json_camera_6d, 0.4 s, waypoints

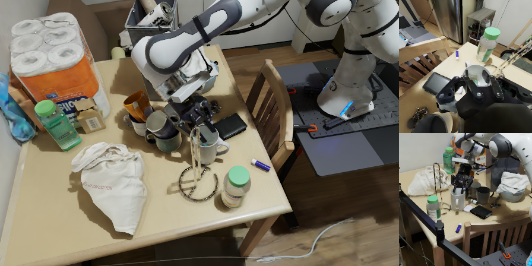R 28 6 831, 61 76 23, -62 64 -45, 46. Camera 802, -1 -59 -81
{"arm": {"position": [0.028, 0.006, 0.831], "rotation": [0.495, -0.130, -0.859, -0.623, 0.636, -0.455], "gripper": 0.046}}

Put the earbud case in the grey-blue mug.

{"arm": {"position": [0.031, -0.013, 0.807], "rotation": [0.538, -0.141, -0.831, -0.590, 0.641, -0.491], "gripper": 0.037}}
